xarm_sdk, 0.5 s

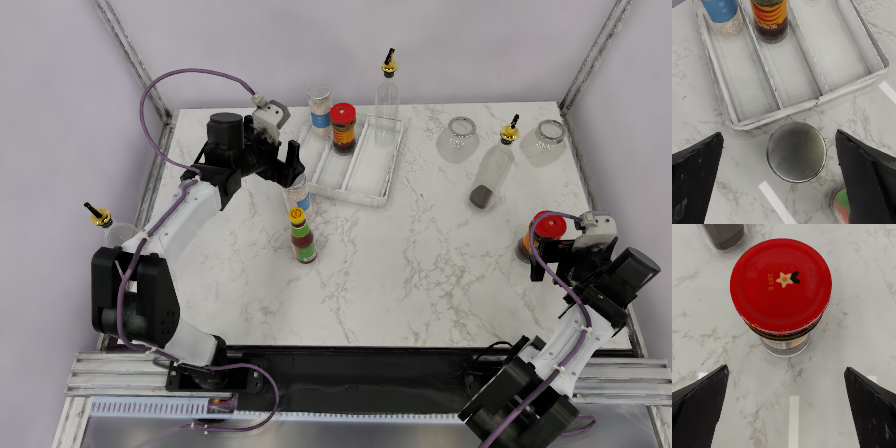R 230 -400 111, 89 4 -46, 4 -100 0, 84. L 421 163 200, 71 -52 -48, -59 -81 0, 84. Camera -174 0 949, 49 6 -87, 2 -100 -5
right.set_servo_cartesian([229.8, -399.8, 110.5, -179.4, -62.4, 2.0])
right.set_gripper_position(844)
left.set_servo_cartesian([420.7, 163.3, 199.8, 179.8, -61.5, -36.1])
left.set_gripper_position(838)

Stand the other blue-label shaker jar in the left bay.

right.set_servo_cartesian([229.8, -399.9, 110.4, -179.5, -62.4, 2.0])
right.set_gripper_position(847)
left.set_servo_cartesian([371.1, 199.5, 166.5, 179.4, -61.9, -47.2])
left.set_gripper_position(850)
